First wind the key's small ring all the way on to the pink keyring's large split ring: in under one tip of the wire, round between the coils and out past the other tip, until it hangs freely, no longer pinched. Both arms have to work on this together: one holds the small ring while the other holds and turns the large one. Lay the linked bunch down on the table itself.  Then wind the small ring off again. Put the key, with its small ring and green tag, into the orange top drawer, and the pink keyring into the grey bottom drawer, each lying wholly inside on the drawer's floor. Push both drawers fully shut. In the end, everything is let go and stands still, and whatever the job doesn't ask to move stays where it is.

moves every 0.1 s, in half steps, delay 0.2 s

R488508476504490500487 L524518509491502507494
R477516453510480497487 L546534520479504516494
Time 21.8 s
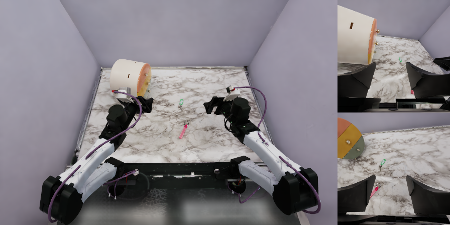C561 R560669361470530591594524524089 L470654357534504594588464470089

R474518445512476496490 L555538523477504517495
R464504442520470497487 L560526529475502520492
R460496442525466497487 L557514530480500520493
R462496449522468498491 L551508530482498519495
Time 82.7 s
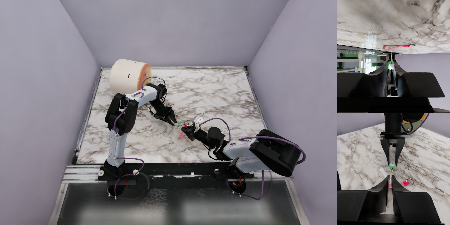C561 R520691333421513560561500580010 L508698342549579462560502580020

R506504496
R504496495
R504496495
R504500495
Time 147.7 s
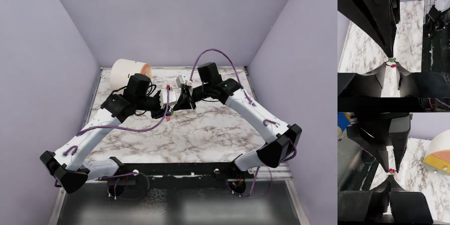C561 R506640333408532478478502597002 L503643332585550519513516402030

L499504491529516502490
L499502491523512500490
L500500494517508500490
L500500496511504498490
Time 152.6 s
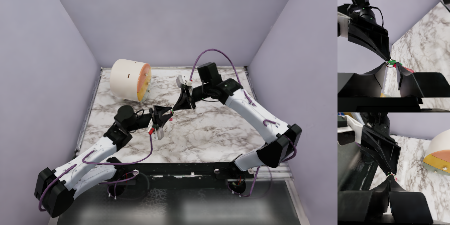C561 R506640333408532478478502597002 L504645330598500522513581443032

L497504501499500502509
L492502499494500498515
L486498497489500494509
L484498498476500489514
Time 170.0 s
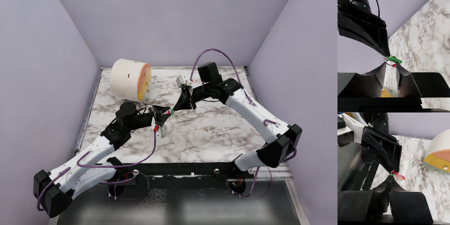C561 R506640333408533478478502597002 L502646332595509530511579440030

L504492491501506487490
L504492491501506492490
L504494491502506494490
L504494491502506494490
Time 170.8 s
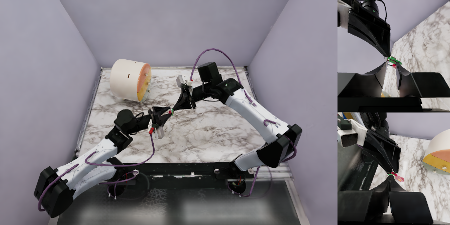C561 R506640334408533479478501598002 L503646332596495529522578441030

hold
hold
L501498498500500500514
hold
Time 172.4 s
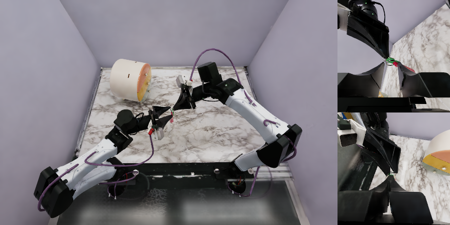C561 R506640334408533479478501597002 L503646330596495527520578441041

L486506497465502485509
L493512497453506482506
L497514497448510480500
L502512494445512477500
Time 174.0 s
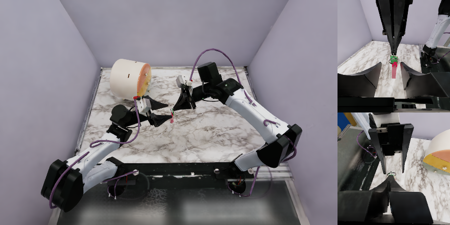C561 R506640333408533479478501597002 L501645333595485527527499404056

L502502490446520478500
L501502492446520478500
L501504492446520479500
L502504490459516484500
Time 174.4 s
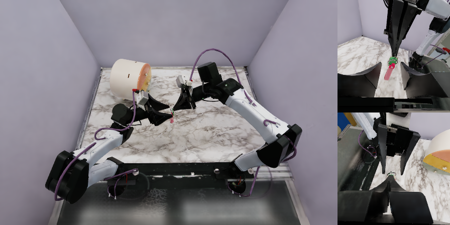C561 R506640333408533479478501597002 L501645334595482525519472406056

L500504489474512490500
L498502489488508493500
L499506491493506497500
L498510493494504498500
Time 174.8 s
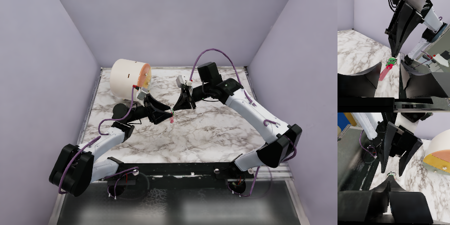C561 R506640333408533479478501597002 L502644333595479523512454412056

L500514496496504500500
L499514497
L498508499
hold
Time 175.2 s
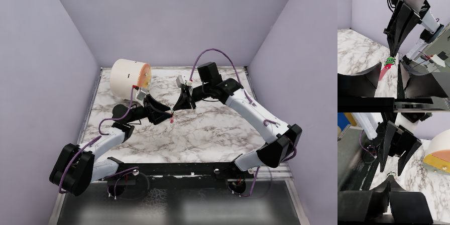C561 R506640333408533479478501597002 L502645333595479522510452413056

hold
hold
hold
hold
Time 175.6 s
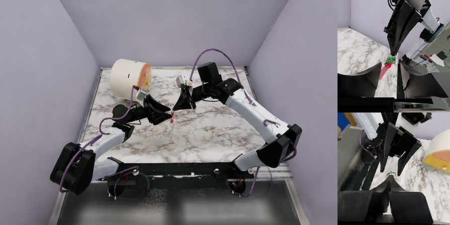C561 R506640333408533479478501597002 L501645332595479521509452413056

L505498504500488500500
L511496506500478500500
L510496508500476500500
L512494509502482501500
L509498516500486500500
L507504515499490502490
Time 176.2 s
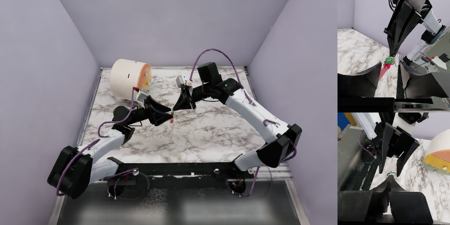C561 R506640333408533479478502597002 L503645332594478526513452413056

L507502511499492502490
L507502511499494502483
L505502508499494502489
L506500507501496503493
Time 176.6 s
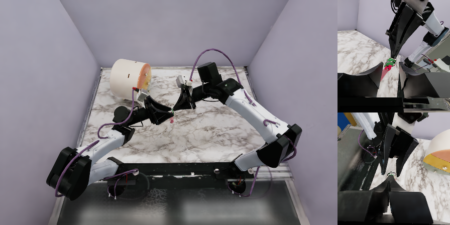C561 R506640333408533479478502597002 L503645333593478530516451414046

L506500507
L504498506
L502496505
L501492503503498499493
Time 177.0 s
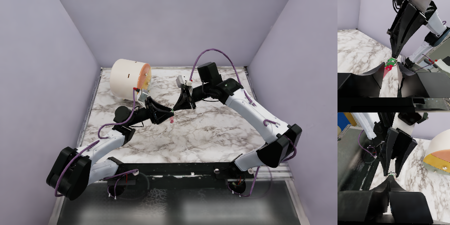C561 R506640333408533479478502597002 L503646333593480531518451415037

L501490503503500499493
L502490501503500499495
L499490502
L499490502
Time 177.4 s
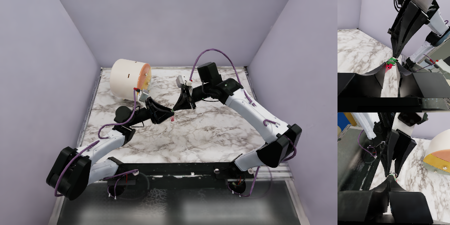C561 R506640333408533478478502597002 L504646334593480532519451415031

L499490502
L500490500503500499485
L500490500503500497485
L500492500503500497486
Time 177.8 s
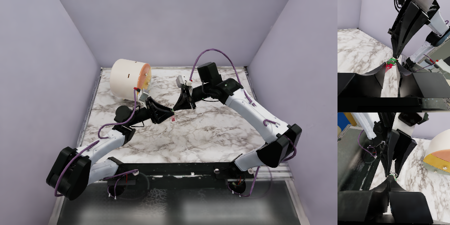C561 R506640333408533478478502597002 L504646334593481532519451415031

L498492499503500497486
L498492499503500497486
L500492500
L500492500
L501492498
L498492499
L498492499
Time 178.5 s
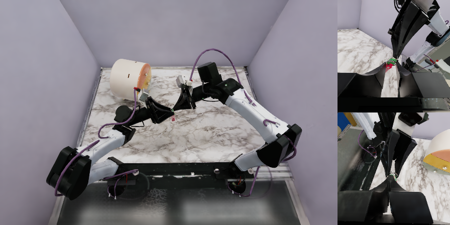C561 R506640333408533478478502597002 L504646334593480532519451415030

L498494499
L499494497
L501494498
L501494498
L499494497
L498496499
L498496499
L501496498
L501496498
L501496498
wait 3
L499498497499500508490
L499498497500502517490
L497498497498502527490
L497498497499504532490
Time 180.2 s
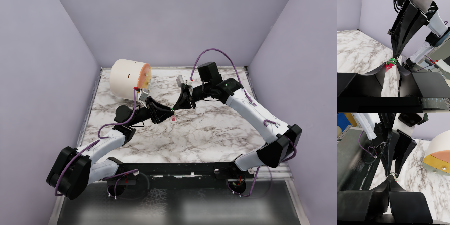C561 R506640333408532478477501597002 L504645334593480532519451415030

L497498497500504534490
R500504500 L498500495501504537490
R499506502 L496500494501504537490
R498506499 L495500492501504537490
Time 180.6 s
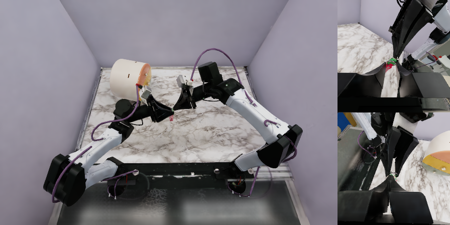C561 R506640333408532479478500597002 L504645334595493531524452415030

R501506498 L495500490502506535490
R501506496 L496500488504506536490
R501508496 L497502486504508536490
R501508496 L497502486504510536490
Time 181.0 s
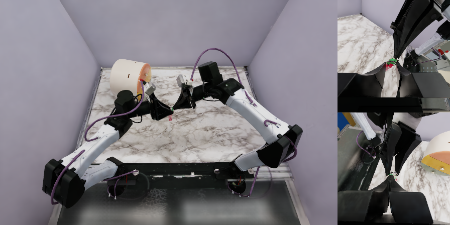C561 R506639334407532479478499598002 L503645335595508530531455416030

R501508498 L497502486510512542490
L497514484513516550490
L498520482517518551490
L497518480519518550490
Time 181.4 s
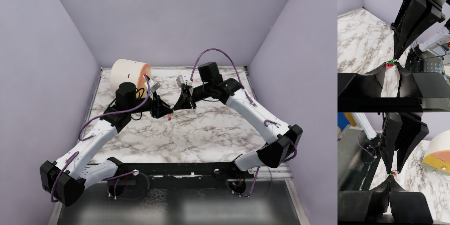C561 R506640333408533479478501598002 L503642335593522530537463415030

L495518479521520546490
L496518477521520546490
L495518479514518535490
L495518479508516524490
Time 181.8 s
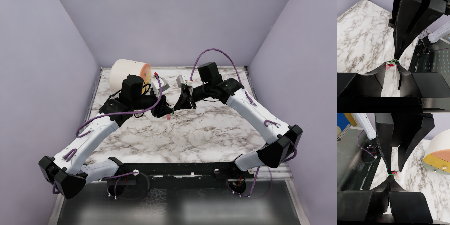C561 R506640333408533479478502598002 L503642335587539530540481410030

L495518479501514513490
L497516480498514510490
R501494503 L499512480497512507490
R503494503 L499512480497512507490
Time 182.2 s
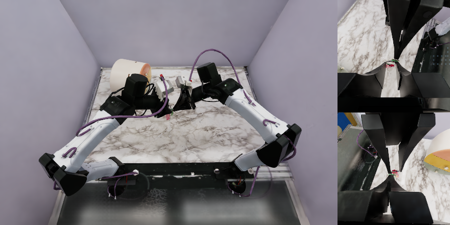C561 R506641333408533478477503597002 L502642335584546530539490408030

R503494503 L499512480496510505490
R503496503 L498512482494508504490
R501496503 L500514483492506503490
R501496503 L500512483490506503490
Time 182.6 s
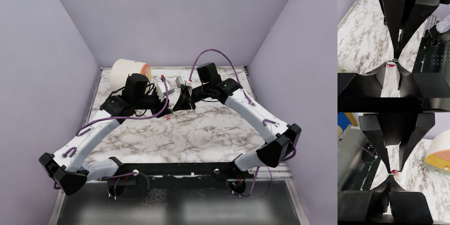C561 R505641333408533477477503597002 L502642334583547529537493407030

R501496503 L499514485491504501490
R501496503 L501512487491504501490
R500496504 L500512489491502501490
R500496506 L499512491493502502490
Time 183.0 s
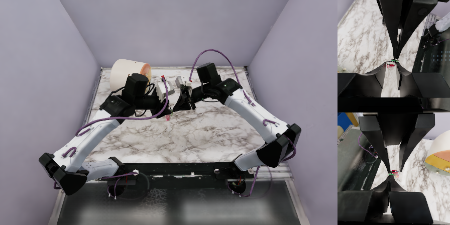C561 R505641332408533477476503597002 L502642334584547528535493407030

R500496506 L500508496
R500498506 L499506502
R501496503 L498504506
R502496501 L496504509502494501490
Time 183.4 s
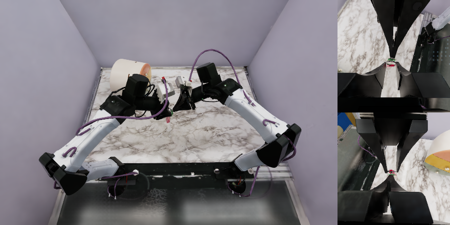C561 R505641333408533477477503597002 L502643331584548523532490406030

R501496498 L496504511502494501490
R501496498 L496504511502494501490
R501496498 L496504511502494501490
R501496498 L496504509
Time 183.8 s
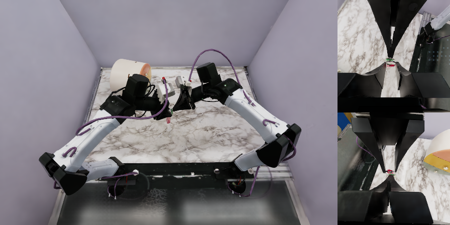C561 R505641333408533478478502597002 L503643331585548523532489406030

R501496498 L496504509
R501496496 L498504506
R500496496 L497504503
R500496496
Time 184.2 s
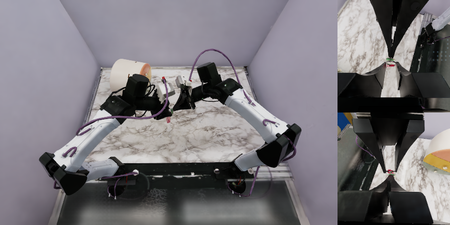C561 R505641334408533479478502598002 L503643332584548524533489406030

R500496496
R500496494
R500496496
R500496496 L500500496513506505490
R500496496 L500500496527510508490
R500496496 L500498496540514513490
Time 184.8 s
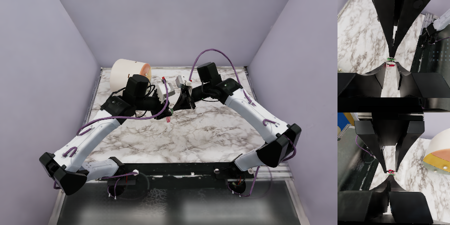C561 R506641334408533479478502598002 L503644332584548525534490406030

R500496496 L501494496548518514490
R500498496 L502490501552520515490
R500498496 L500492504554520516490
L500494506554520514490
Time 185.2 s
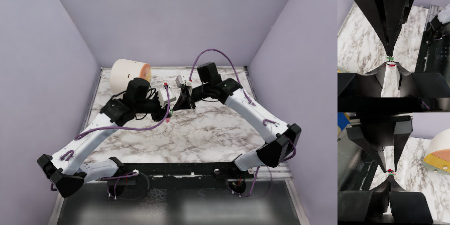C561 R505641334408533479478502598002 L502645331583549527529505404030

L500494506555522512490
L500492504555522512490
L500490504555522512490
L501490503555522512490
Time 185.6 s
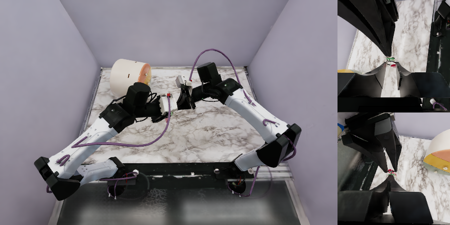C561 R505641333408533478477502597002 L502645331583547531519528406030

L503490503555522512490
L502490505555522512490
L503490503554522514490
L502492505551518507490
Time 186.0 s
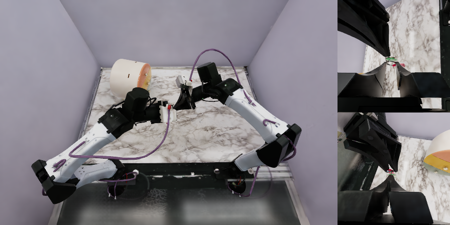C561 R505640333408533478477502597002 L502645330584544533507550414030

L503492503548514499490
L502494505543512493490
L503492503540510490490
L505494504532506478490
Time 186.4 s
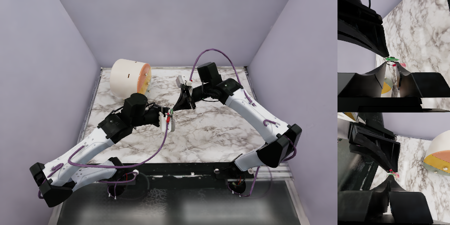C561 R505640333408532478477502597002 L502645330586538535499568427030

L507496505526504465490
L509496505521504455490
L511494504515504448490
R500498504 L509490504508502462490
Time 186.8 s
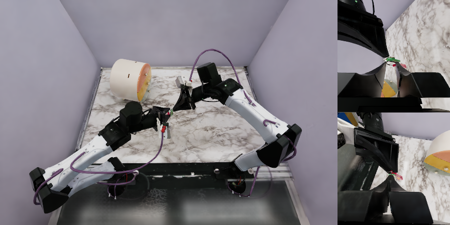C561 R505641333408533477477502597002 L502646330590522537506579439030

R499498504 L507488503503502475490
R499496504 L505486504498502489490
R499496504 L503486503498502493490
R499496502 L504488501
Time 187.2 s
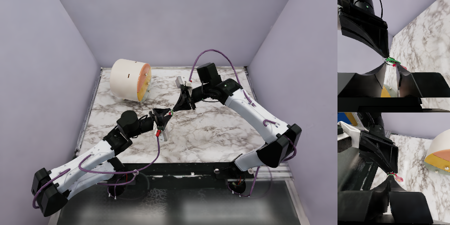C561 R505641333408533478477503597002 L503647330593505537519580443030

R499496502 L506490500
R499496502 L506492500
R499496502 L504492500
L504494500
